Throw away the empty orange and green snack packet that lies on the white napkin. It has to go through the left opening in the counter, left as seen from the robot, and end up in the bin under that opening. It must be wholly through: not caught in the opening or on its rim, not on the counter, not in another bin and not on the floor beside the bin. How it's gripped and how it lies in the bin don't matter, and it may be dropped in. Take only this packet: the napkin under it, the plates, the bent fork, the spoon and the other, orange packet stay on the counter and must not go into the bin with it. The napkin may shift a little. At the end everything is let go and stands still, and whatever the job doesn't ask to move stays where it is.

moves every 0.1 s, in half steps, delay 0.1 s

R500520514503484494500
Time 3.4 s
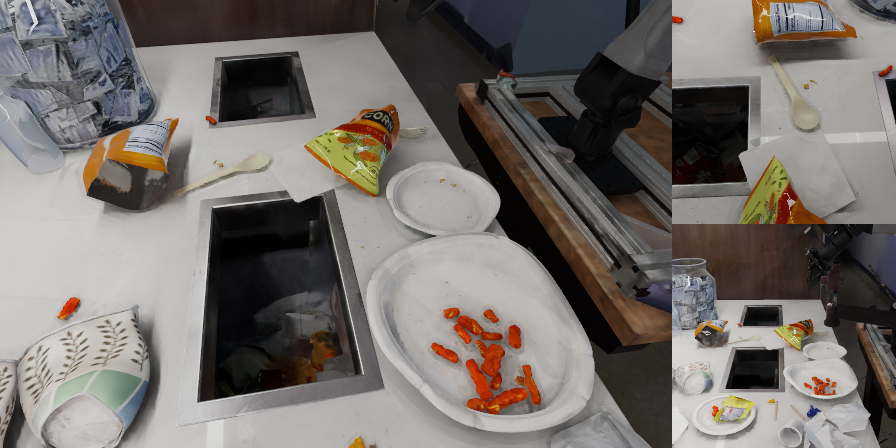C548 R515539363426567492490502600074

R500540528507470491500
R501556535510456485500
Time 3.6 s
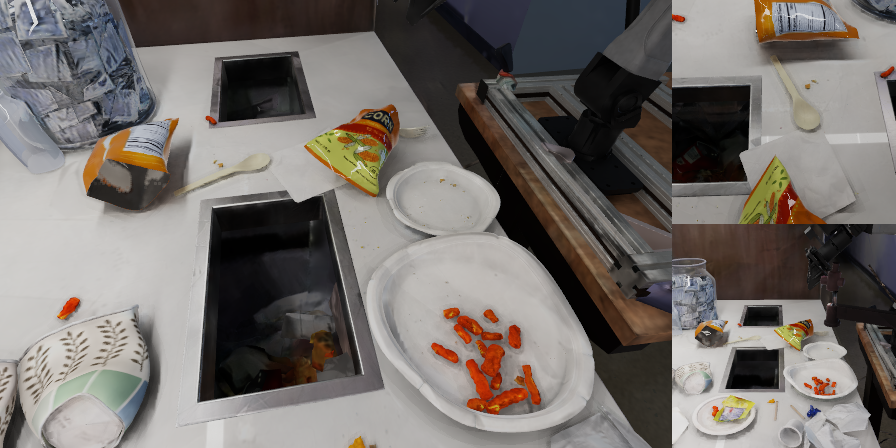C548 R515539364426567490488501599074

R502570529513448480500
R506582515512440474500
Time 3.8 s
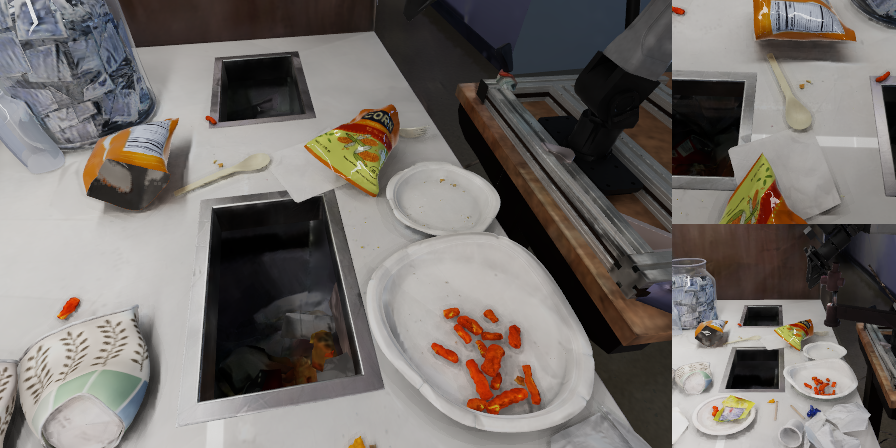C548 R514541369428568486478498598074

R513582510513438472500
R519574509511438471500
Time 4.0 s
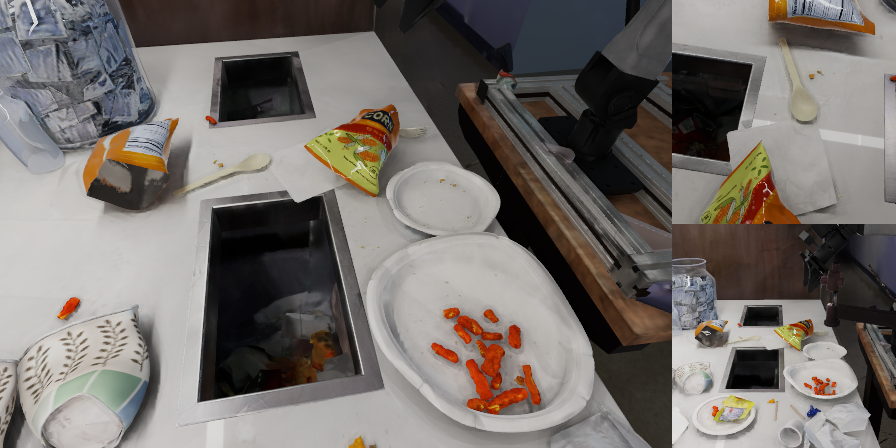C548 R513546370433571481469496595074

R519562507510438475500
R517552505510438477500
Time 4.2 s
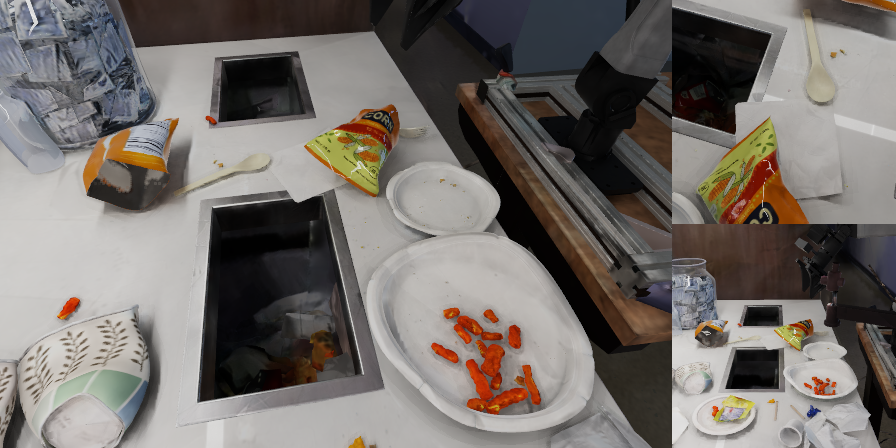C548 R513551372440576474456496590074

R518550503510438477500
R520540499507454481500
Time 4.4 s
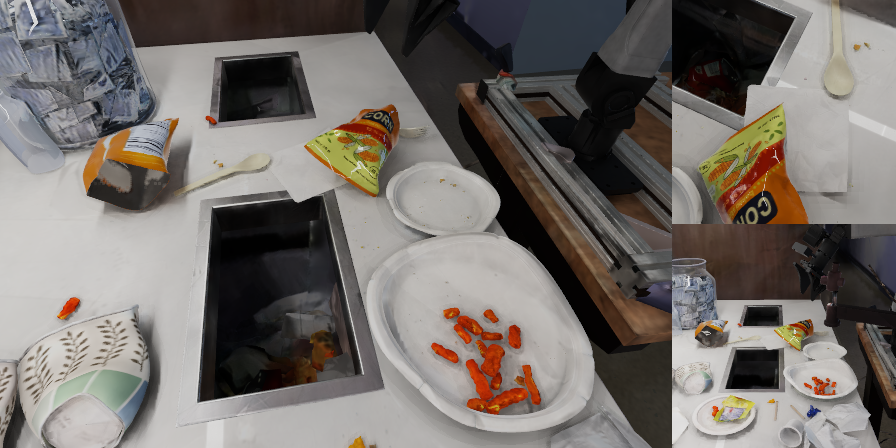C548 R513554373449580468441495581074

R522540500505458481500
R524538500505462481500
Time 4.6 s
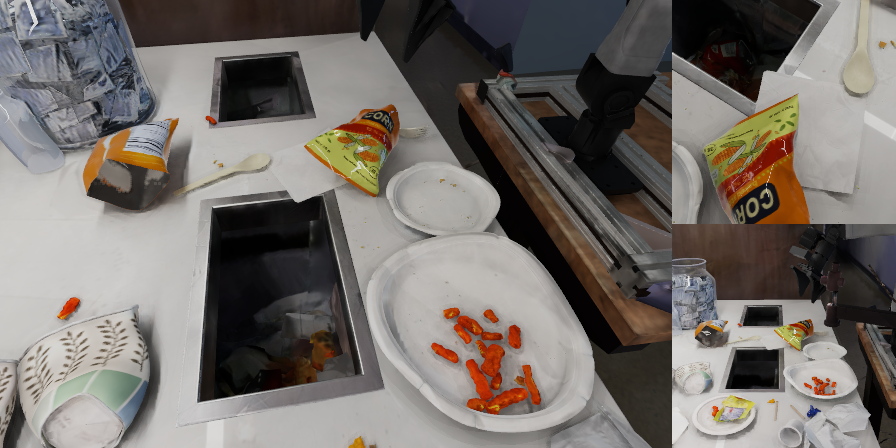C548 R513556373453581466435495576074

R518536501505462481500
R516532501503472482500
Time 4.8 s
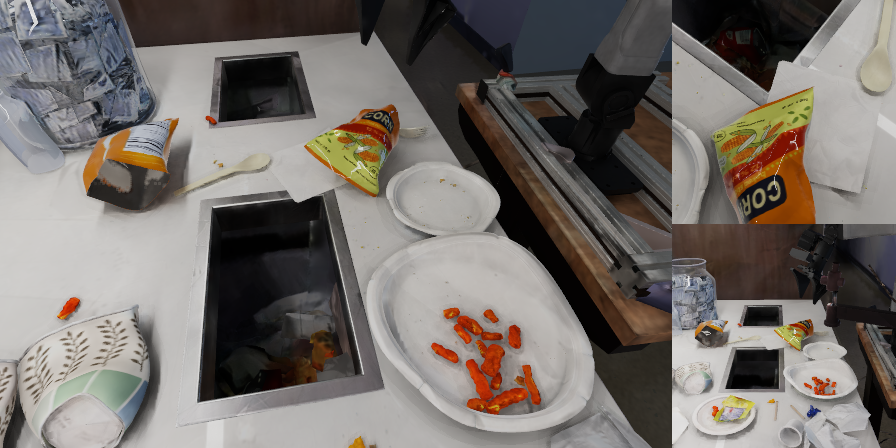C548 R514557373458583463428495570074

R518532499503474482500
R520530499503474482500
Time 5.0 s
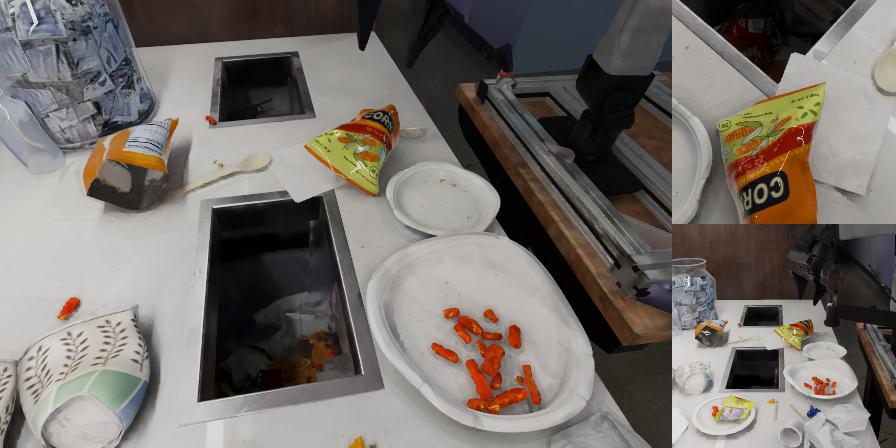C548 R514559374463585462424495565074

R518532499503472482500
R518536499503472482500
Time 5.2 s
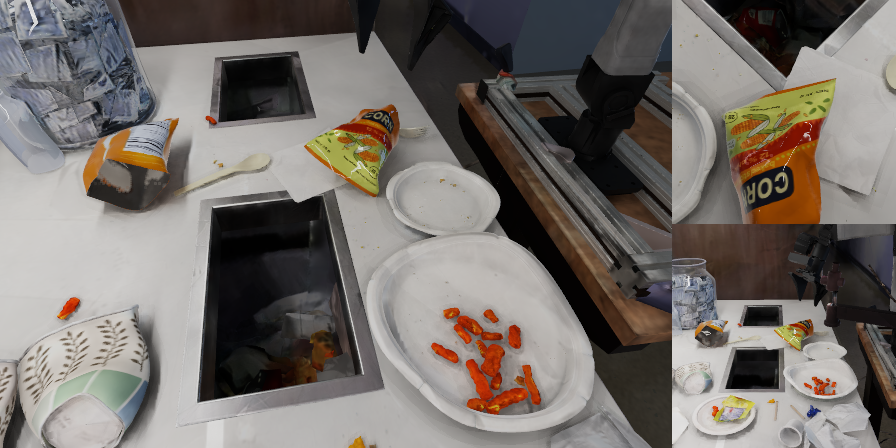C548 R514560374466586462420496560074

R519530497501480484500
R517524495498486486500
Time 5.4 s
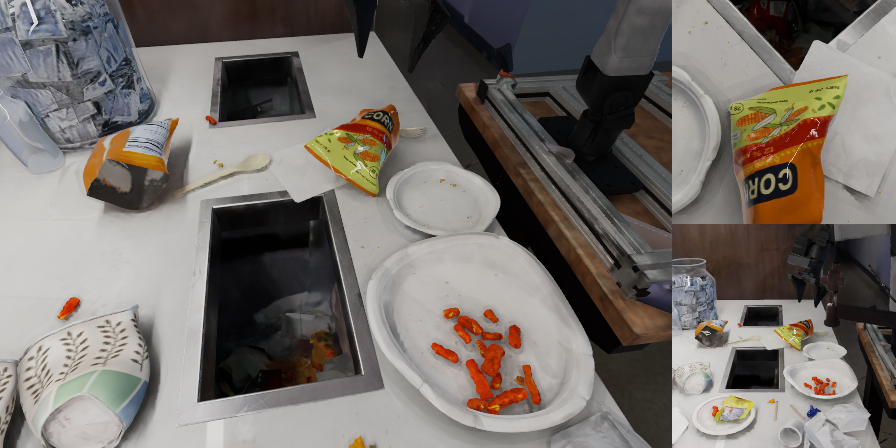C548 R514561374471587461417497555074

R515516494498492489500
R513514496498494489500
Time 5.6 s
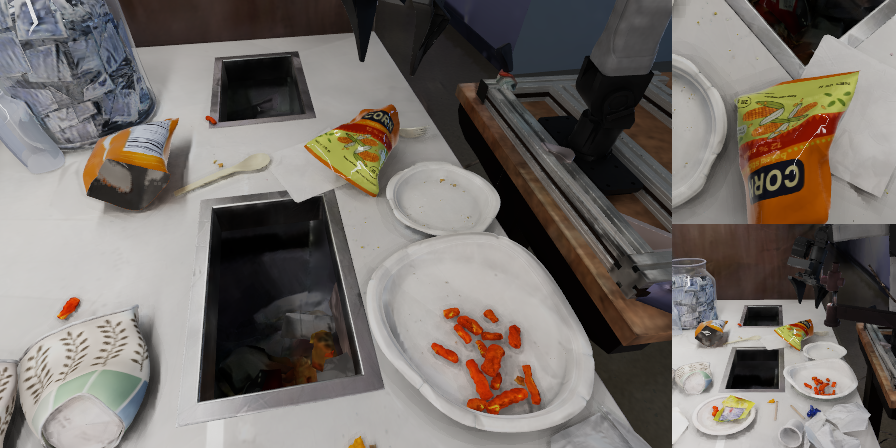C548 R515562374473588461415497553074

R513514494498496489500
R513514496496496489500
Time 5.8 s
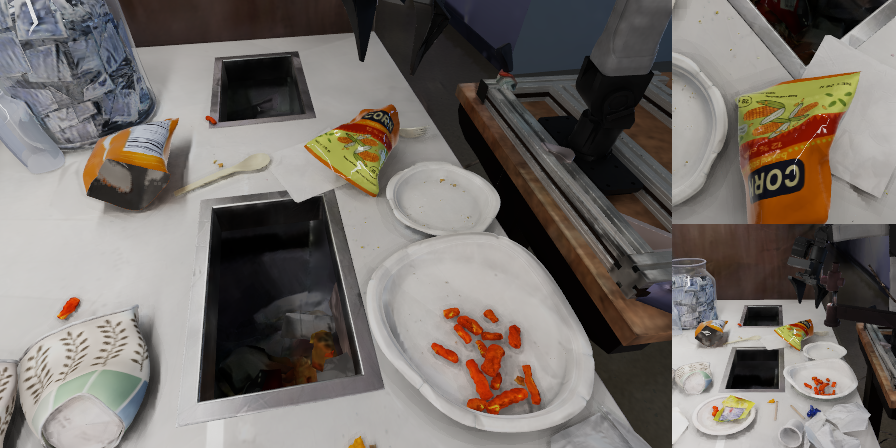C548 R515562374474588461415498552074

R511514496497498491500
R507510497497498493500
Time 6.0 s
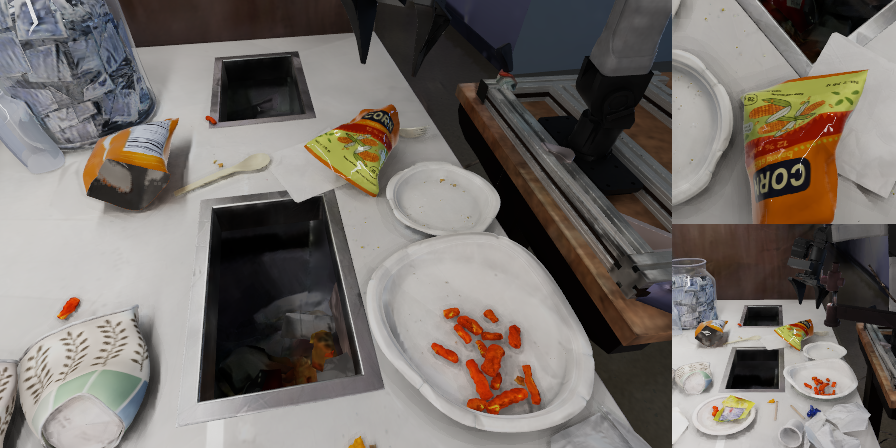C548 R516563374476588460414500552074

R504504499
hold
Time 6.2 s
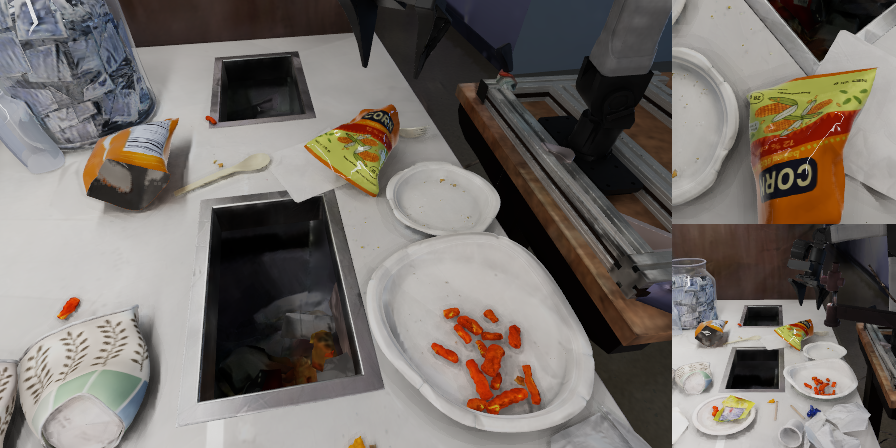C548 R516563374477588459414502551074

hold
hold
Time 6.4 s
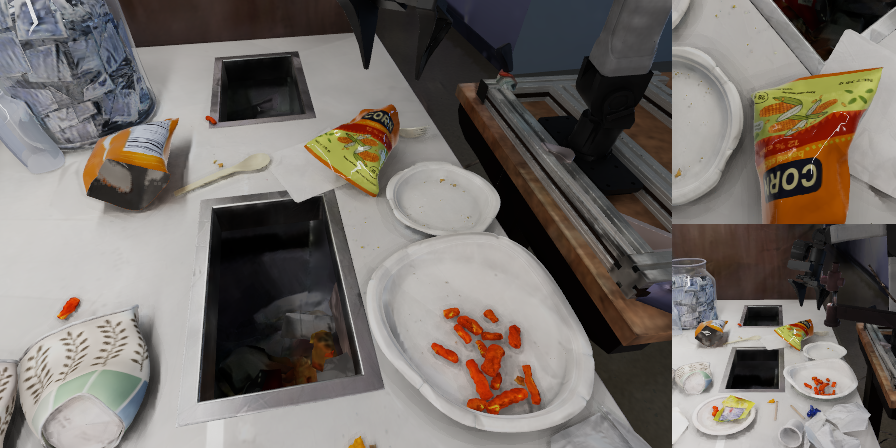C548 R517564373478588459414503551074

hold
R489526494
R480554487500498502500
R476566484500496502500
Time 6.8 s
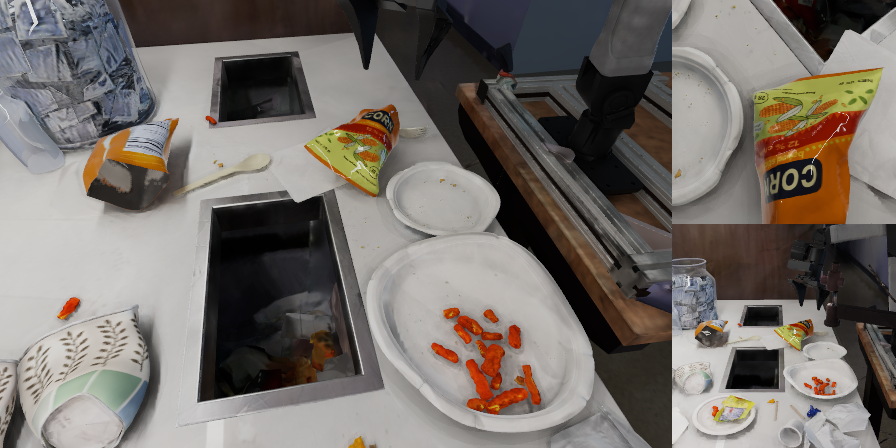C548 R516564373478588459414502551074

R478576482
R479566478
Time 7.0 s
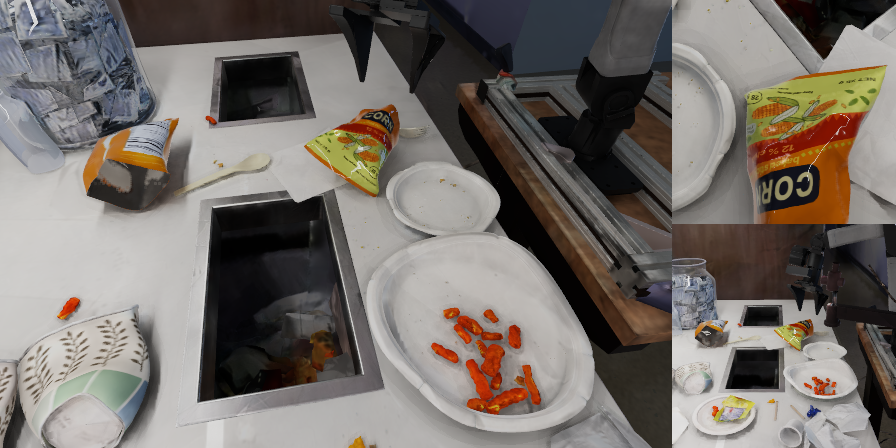C548 R515571372480589458413504550074

R479556480
R482544483
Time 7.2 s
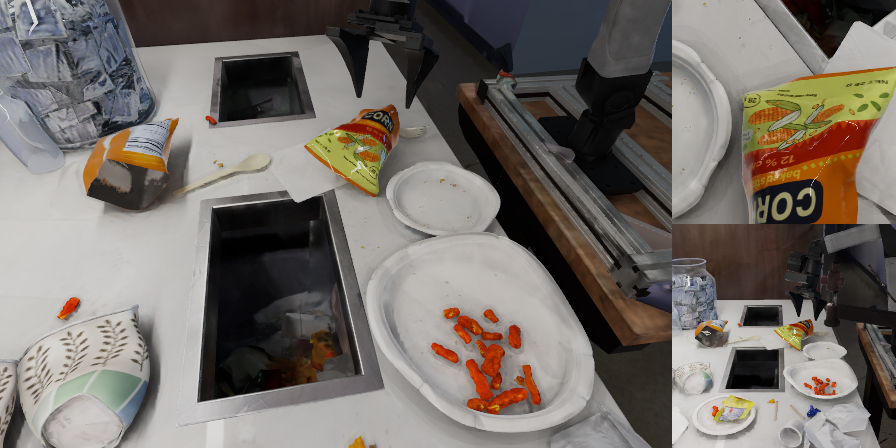C548 R514575371480588458413504549074

R484540485
R488536488
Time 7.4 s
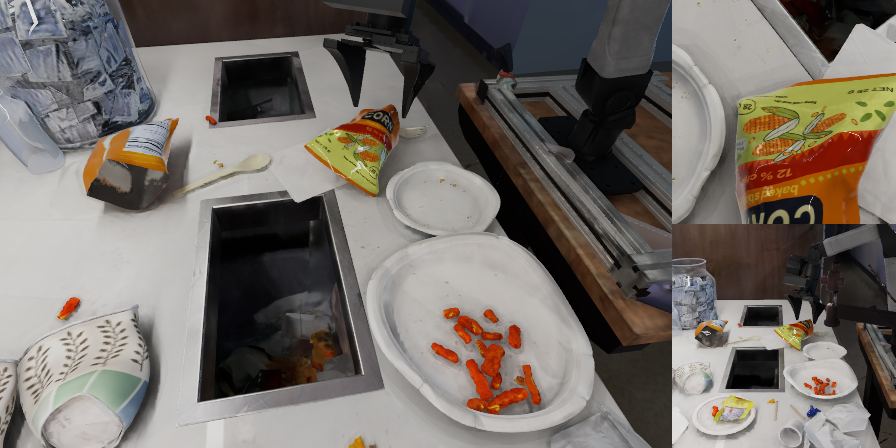C548 R513577370479588458412503548074

R492534489
R494532489
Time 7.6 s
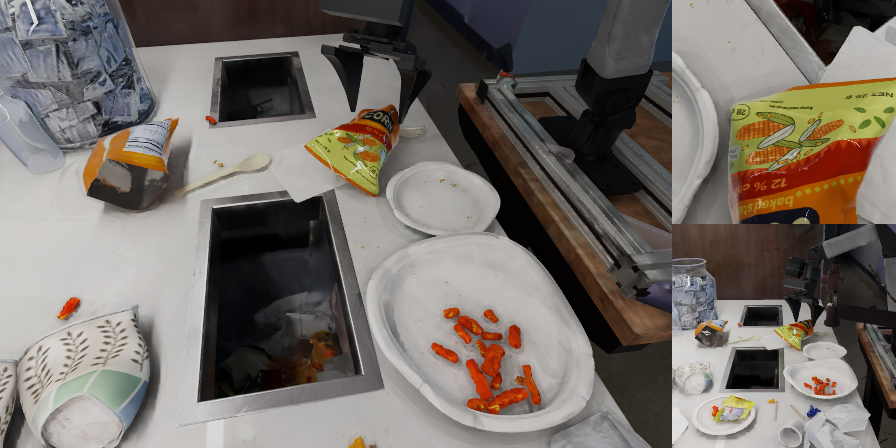C548 R512579370478588458412502548074

R496530489
R498532489
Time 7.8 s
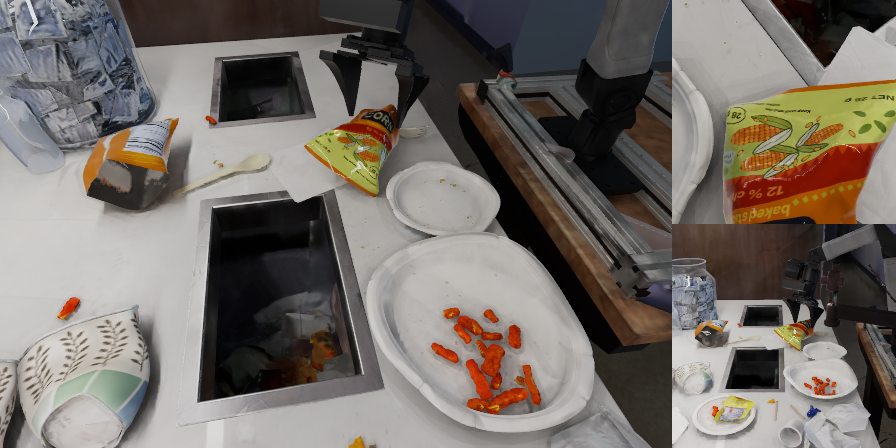C548 R512581369478588458413502548074

R500532490
R501528492
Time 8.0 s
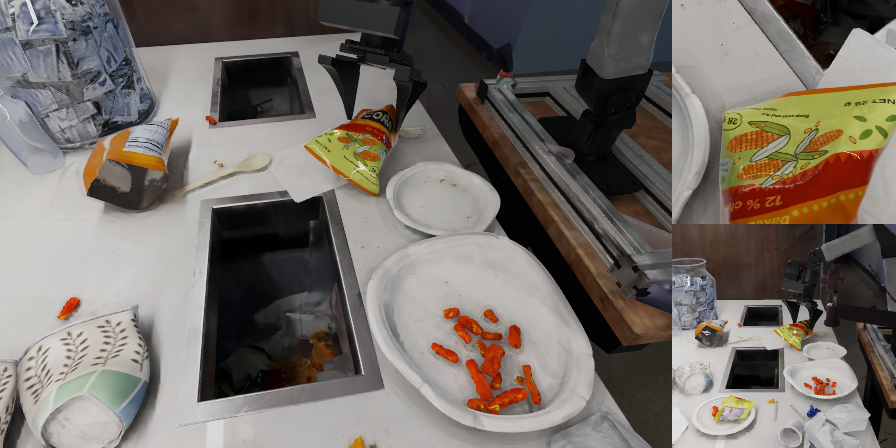C548 R511582369478588457413501548074

R501520492
R503516494
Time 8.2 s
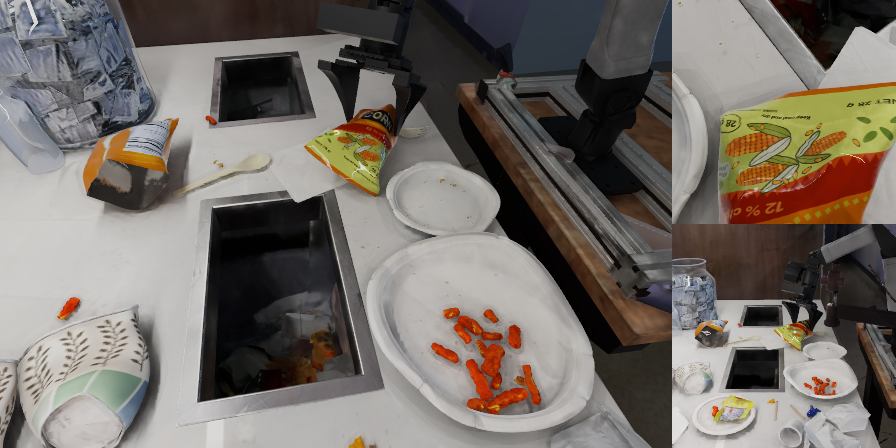C548 R511583368478588457413501548074

R503514494
R505514497
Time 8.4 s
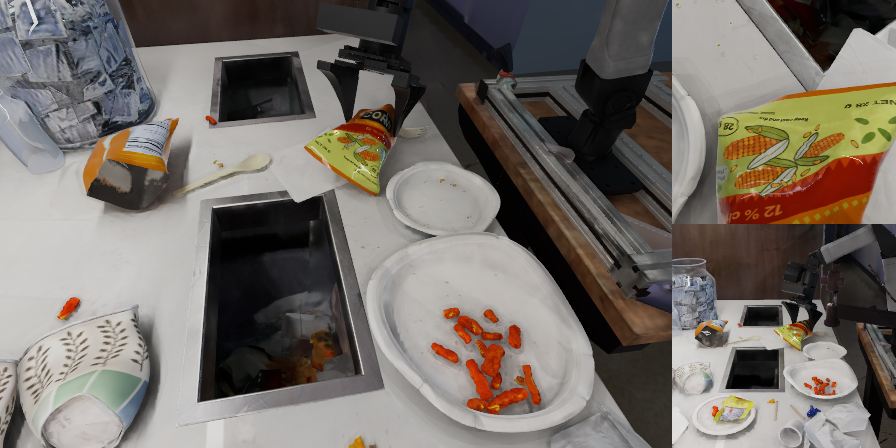C548 R511583368478588457413501549074

R507514495
R507512497
